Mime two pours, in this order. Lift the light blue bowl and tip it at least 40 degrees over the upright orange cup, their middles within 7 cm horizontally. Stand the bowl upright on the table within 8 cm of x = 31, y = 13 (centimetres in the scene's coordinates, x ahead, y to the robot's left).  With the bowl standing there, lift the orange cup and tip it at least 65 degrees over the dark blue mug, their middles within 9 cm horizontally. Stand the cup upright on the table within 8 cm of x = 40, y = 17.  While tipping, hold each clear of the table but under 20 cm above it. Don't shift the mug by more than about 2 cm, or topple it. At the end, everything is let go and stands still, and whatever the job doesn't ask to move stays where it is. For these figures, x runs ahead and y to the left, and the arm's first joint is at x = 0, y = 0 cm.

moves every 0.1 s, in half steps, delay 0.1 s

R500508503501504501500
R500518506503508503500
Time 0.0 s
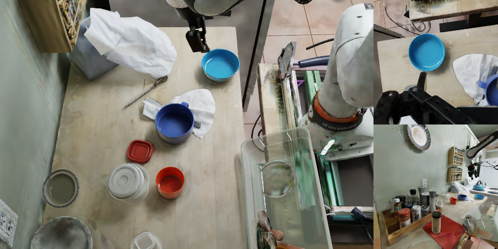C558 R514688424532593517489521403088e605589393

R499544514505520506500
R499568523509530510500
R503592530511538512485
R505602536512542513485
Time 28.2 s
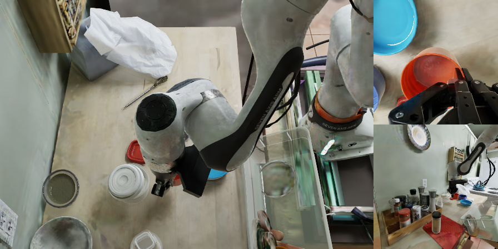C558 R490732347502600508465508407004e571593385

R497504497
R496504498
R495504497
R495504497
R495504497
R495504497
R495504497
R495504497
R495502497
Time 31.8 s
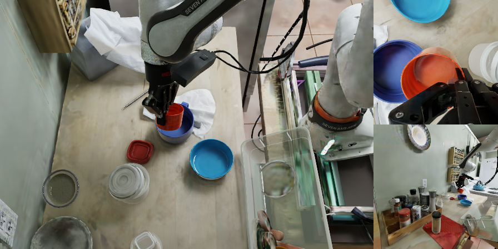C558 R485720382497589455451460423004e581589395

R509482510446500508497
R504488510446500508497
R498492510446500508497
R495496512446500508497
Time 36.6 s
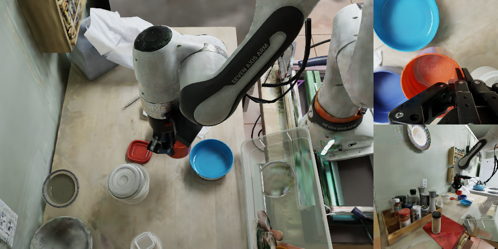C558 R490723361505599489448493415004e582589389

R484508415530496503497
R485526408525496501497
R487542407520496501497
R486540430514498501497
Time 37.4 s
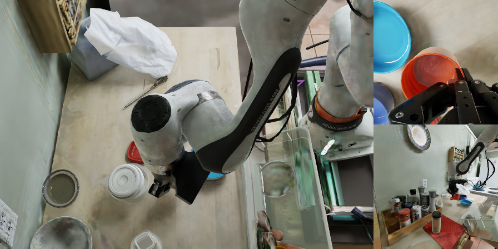C558 R491735345507600507448510415004e568594384

R479546473500496506497
R477536477501496507497
R477530480500494508497
R478526482500494508497
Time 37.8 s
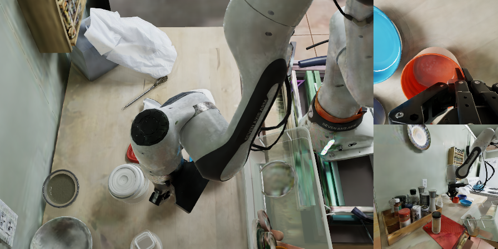C558 R491742344508599507448510415004e562596384

R480522483500494508497
R480520483501496507497
R480518483501496507497
R478516482501496507497
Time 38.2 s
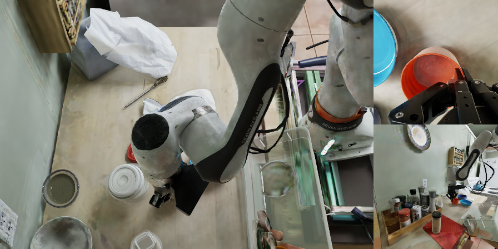C558 R491746344508599507448510415004e559598384

R478516482500494508497
R480510480500494508497
R481506482500494508497
R483506483500494508497
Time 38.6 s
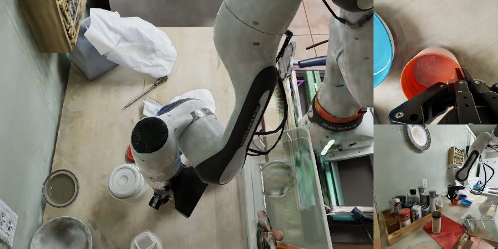C558 R491747344508599507448510415004e557599383

R483506483500496508497
R483506483500496508497
R483506483500494508497
R487506485500496506497
R491506487
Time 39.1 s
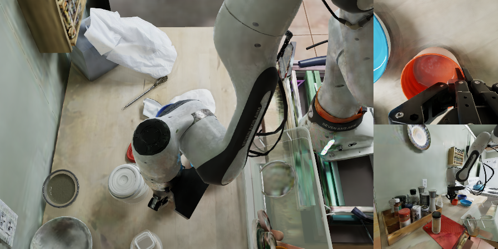C558 R490747344505600508449509414004e557599383

R494506490
R496506493
R499506496
R500506497
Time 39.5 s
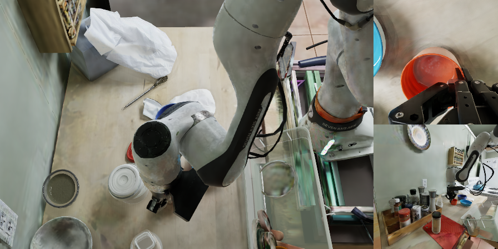C558 R489747342504600508450509414004e556599382

R500506497
R500506497
R500506497
R500506497
R500506497
R500506497
R500506497
R500506497
R500506497499500499523
R500506497499500499523
R501504499499500499521
R501498501500500500511
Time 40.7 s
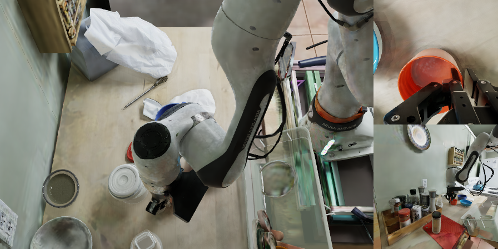C558 R489749342504600507450508414020e555600382

R500488506
R500484506
R501486507
R504486507
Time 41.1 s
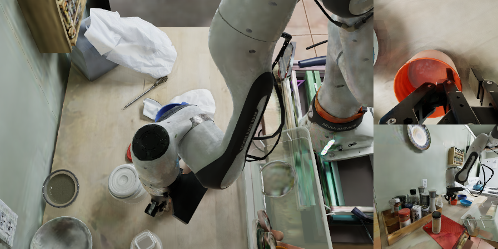C558 R488750341504600506449508414027e554600382

R505488509
R507492507
R509496508
R511500509
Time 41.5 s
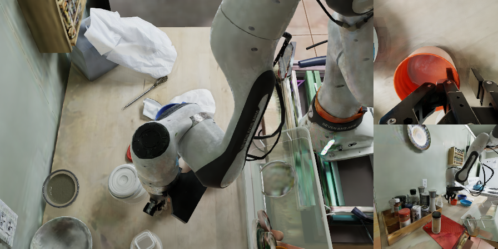C558 R487748341503600506449507414027e555600382

R508488506
R504476502
R500438497
R499406493
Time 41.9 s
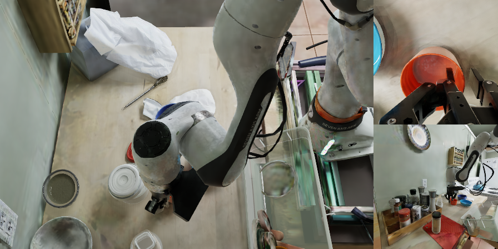C558 R488746343504600508449508414027e558598383

R501380489
R501368489
R501390489
R501418489
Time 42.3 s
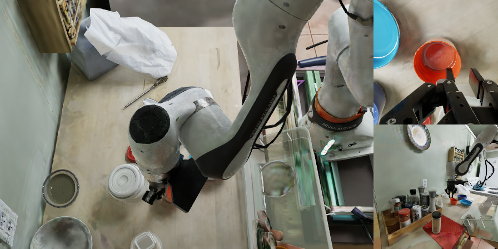C558 R488728343503600509449509415027e569593384

R499456487
R499484484496498496500
R499498484495498494500
R498504483493498495500
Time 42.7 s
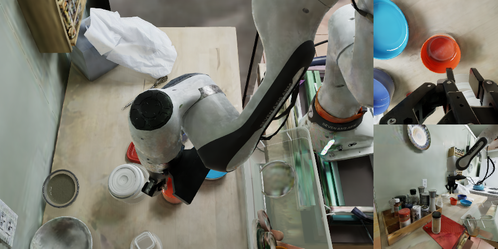C558 R489723344502600510449509415027e575591384

R495504483493498495500
R495504483493498495500
R494502484495498497500
R492502485
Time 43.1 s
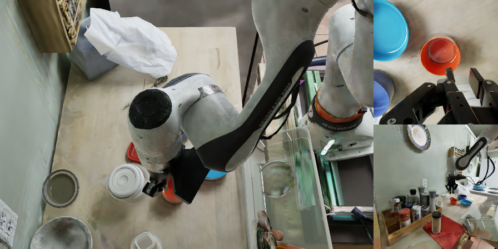C558 R489723343503600508449509414027e575591384

R494504490
R495504494
R496504498
hold
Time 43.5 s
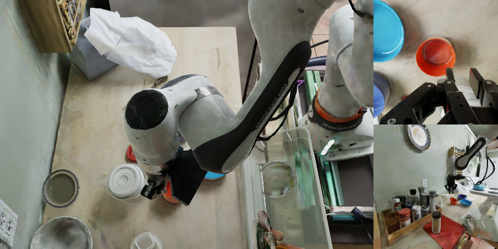C558 R488723341504600507450508414027e573592384

hold
hold
R501498501
R503498503
R503498503
R503498503
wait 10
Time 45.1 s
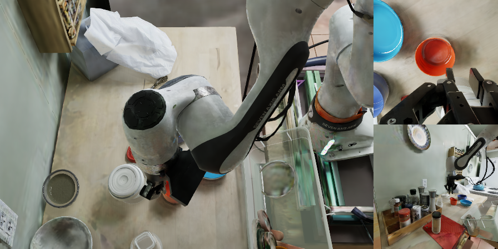C558 R488723341504600507450508414027e573592384

hold
hold
hold
hold
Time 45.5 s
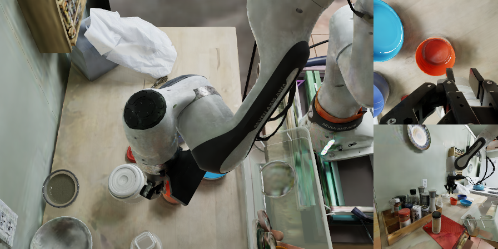C558 R488723341504600507450508414027e573592384

done
